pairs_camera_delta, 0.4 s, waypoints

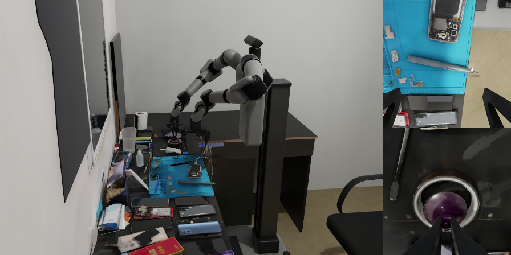R -103 51 2233, 0 94 34, -100 3 -8, 9. L 20 88 1765, 1 94 34, 99 -5 10, 89. Camera 872, 0 -94 -34

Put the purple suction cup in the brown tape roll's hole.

R: position x=+0 y=+18 z=+7 rotation rx=-0.1 ry=-0.2 rz=+0.2 grip=-9
